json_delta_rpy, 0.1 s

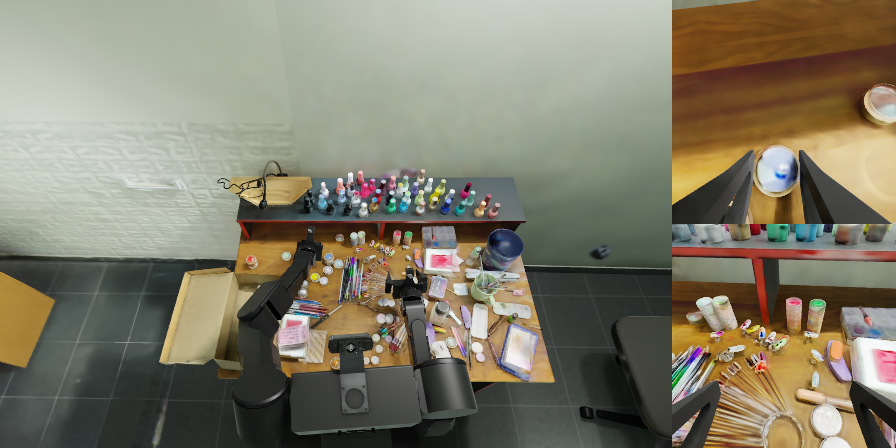R 447 -225 124, 93 1 -37, 1 -100 -1, 99. L 646 99 24, 72 -18 -67, -25 -97 -1, 34. Camera -109 28 1403, 52 -2 -85, -6 -100 -2

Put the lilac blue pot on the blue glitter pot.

{"left": {"position": {"x": 1.0, "y": 1.3, "z": 2.0}, "grip": 0.21}}
